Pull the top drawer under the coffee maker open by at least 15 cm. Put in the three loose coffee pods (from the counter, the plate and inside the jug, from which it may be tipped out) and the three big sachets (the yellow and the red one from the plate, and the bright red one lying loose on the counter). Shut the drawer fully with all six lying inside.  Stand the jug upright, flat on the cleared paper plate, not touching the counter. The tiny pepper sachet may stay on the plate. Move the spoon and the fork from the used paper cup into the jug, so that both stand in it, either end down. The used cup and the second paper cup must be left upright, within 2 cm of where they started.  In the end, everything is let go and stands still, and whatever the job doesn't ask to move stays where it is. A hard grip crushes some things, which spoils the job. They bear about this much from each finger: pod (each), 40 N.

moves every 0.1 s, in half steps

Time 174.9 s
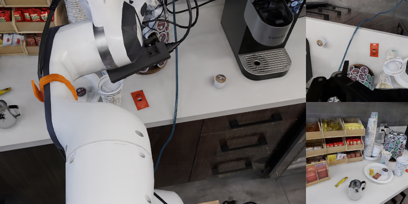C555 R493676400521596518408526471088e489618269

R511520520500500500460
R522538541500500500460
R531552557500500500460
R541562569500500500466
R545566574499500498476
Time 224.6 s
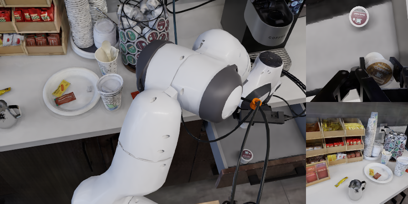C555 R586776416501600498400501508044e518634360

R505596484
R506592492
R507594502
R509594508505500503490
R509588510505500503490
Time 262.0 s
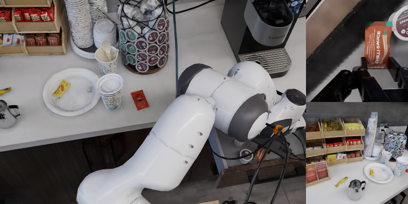C555 R608807406498600498418499557039e538660365

R521540512504500494490
R520534510504500494490
R521528508504500494490
R521522506502500493490
R521520506502500493490
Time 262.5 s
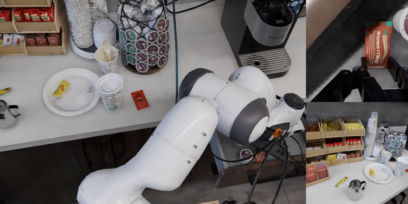C555 R609812406497600498418499557039e540665365

R519520507502500493490
R519520507502500493490
R517514507504500492490
R517508507504500494490
R517504507504502494490
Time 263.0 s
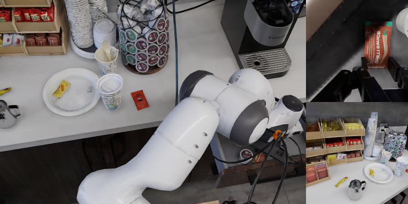C555 R609815407498600498418499557039e540667366

R518500505503500495490
R518500505503500495490
R516500505503500495490
R512502505
R507502502
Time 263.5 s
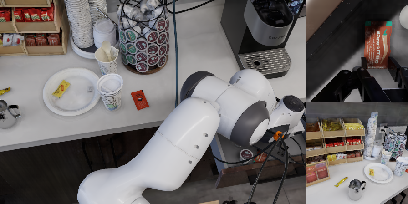C555 R611815407499600499418500557039e541667366

R504502501
hold
hold
hold
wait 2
R498498501500500500514
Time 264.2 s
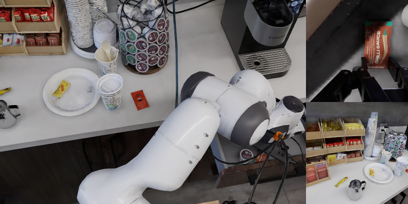C555 R611815407500600500418500557039e541668366

R498498501500500500513
R498498501500500500513
R499498498500500500507
R499498498
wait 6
R491452499
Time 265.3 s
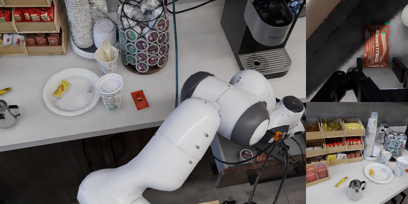C555 R611815407500600500418500557052e540666365

R485404499
R455372498498498501500
R422356494
R384368485494496502500
R396406477492496502500
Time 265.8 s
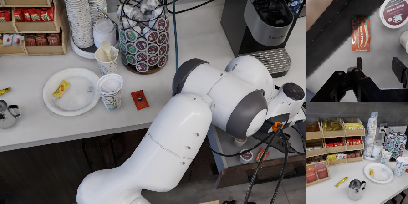C555 R605797411501600503417499555052e535652363

R385420470492498502500
R393438467492500501500
R393444469493502498500
R395446473493502498500
R395446475495502497500
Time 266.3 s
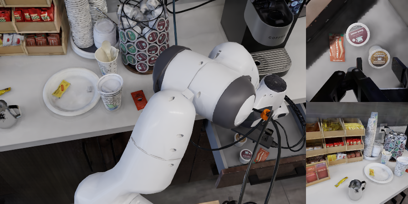C555 R587788410499600502415498553052e524639361

R398448476
R400450476
R400452476
R398452476495502497500
R400454478
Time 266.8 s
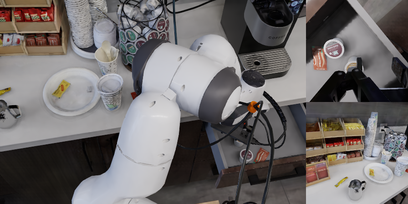C555 R569782409499600501415499552052e515630358

R400454478
R400454478497502497500
R402454477
R402454477
R403452479499502496500
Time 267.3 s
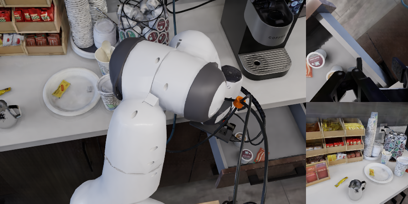C555 R552777408499600500414499551052e506623353

R405454478
R403454479
R402454477499502498500
R405454478
R403454479
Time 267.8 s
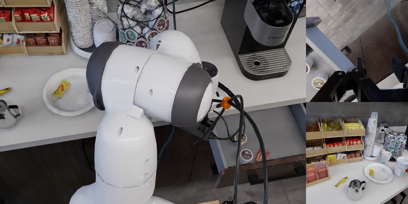C555 R534771407500600499413500550052e498616345

R403454479501502497500
R403456479
R403456479
R402456481
R402458481500502500500
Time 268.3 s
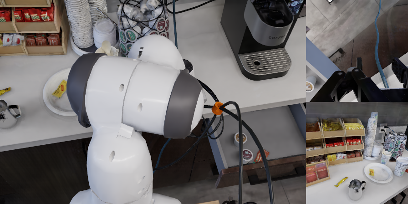C555 R517765406501600501413500549052e493612336

R400458482
R398460483
R400460482
R400460482496502499500
R400462484
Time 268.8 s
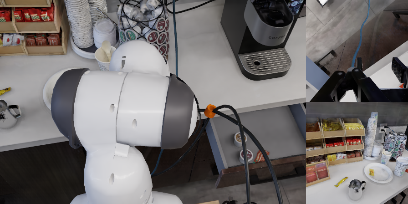C555 R499760406500600502412499548052e489609328

R402462483
R403464485
R403466487496502499500
R406468490
R405470493
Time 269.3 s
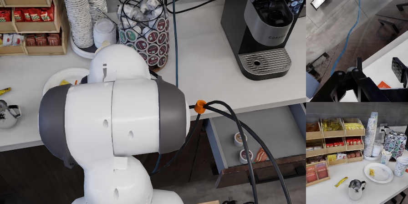C555 R482756406500600502411499546052e486608323

R403470498
R404470503496502499500
R402470510496502499500
R402474515494504500500
R402476517494504500500
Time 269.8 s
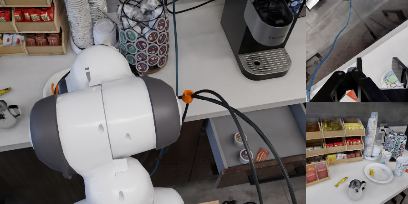C555 R464751409500600503410499545052e483608322

R402482523494506500500
R404488529493504498500
R406494534491504499500
R409500542491504499500
R411504550491504499500
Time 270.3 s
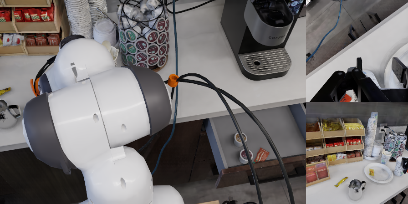C555 R448748415499600503410498543052e480609327

R415508555491506497500
R419512562491504497500
R423514569492504496500
R430518571492504494500
R436522575494504494500
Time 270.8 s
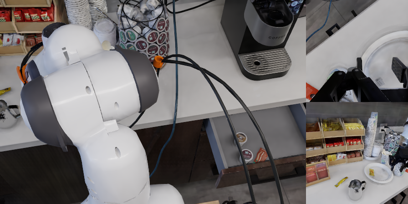C555 R433748426497600503410497543052e476613338

R439526578494502494500
R442528582494502494500
R445532583493502492500
R448536586493504492500
R450540586493504492500
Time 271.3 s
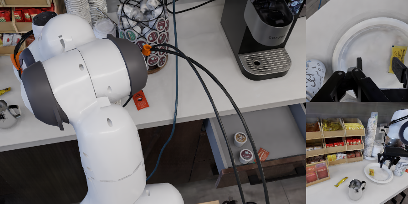C555 R423752440497600502409496542052e471621351

R454548586495504491500
R458556585495504491500
R462558577495504491500
R473548561495504491500
R481548544497504490500
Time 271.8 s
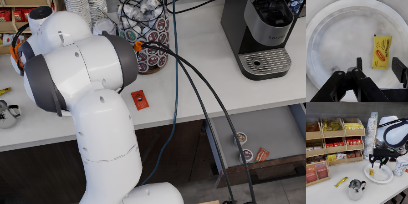C555 R415760452496600501409496542052e466631363

R487546531497504490500
R490544522497504490500
R491540518497504490500
R495536516499506490500
R496532514499506490500
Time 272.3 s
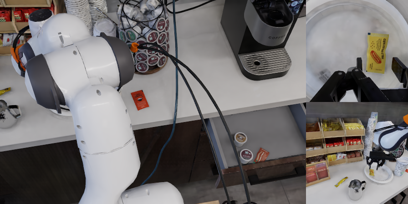C555 R413766455496600500409496542052e464636368

R498528513499504490500
R498526513499504490500
R498526513499504490500
R499526511499504490500
R501520508499504490500
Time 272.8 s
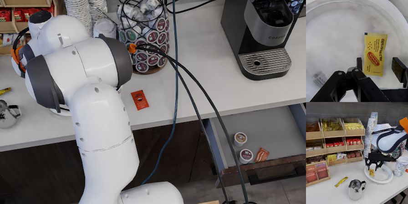C555 R411769457496600500409497542052e463639370

R504516507501504489500
R506510506501504489500
R506508504501504489500
R506508504499504492500
R506508504499504492500
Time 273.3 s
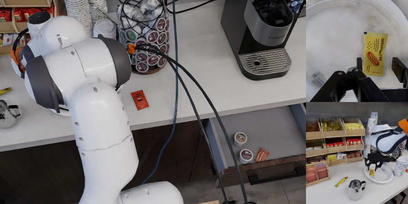C555 R411770457497600500409498542052e462640370

R505508503499504492500
R504506501498502494500
hold
hold
hold
